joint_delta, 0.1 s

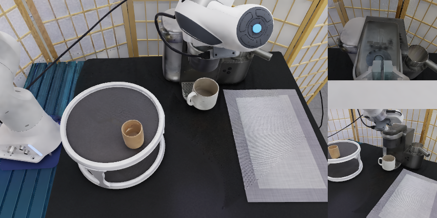R joints 2 10 -4 -111 58 107 104, 588 143 349, 1 80 -60, 100 3 6, 4. Camera 408 -444 785, 3 58 -81, 100 -5 0

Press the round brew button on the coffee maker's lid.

R548486517511394581584499
